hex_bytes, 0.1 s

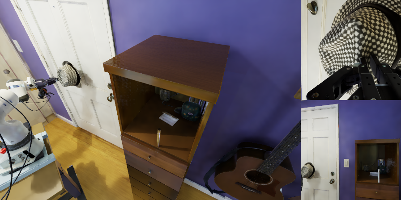R -778 633 1040, 92 -4 39, -38 16 91, 14. Camera 202, 1 64 77, 100 -1 0

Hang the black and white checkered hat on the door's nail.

7FB8067F9800800800FF7
